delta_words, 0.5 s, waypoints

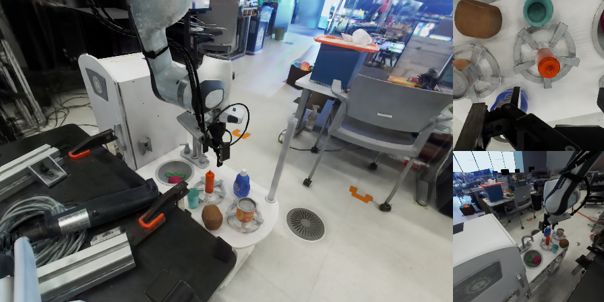R -6 498 599, 0 100 -1, -60 1 80, 87. Camera 668, 5 61 79, 100 -9 0

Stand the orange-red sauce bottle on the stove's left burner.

R left 5 near 7 tipaway 0 close 1
